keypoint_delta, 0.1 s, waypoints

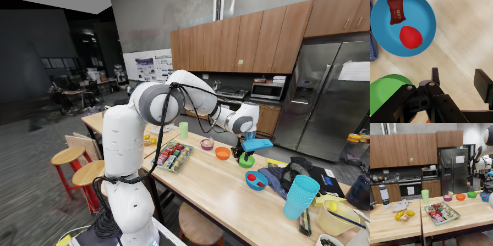R 303 535 565, 3 100 -1, -99 3 -16, 47. Camera 701, -2 44 90, 100 5 0

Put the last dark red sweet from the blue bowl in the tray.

R547496492496501507488497499
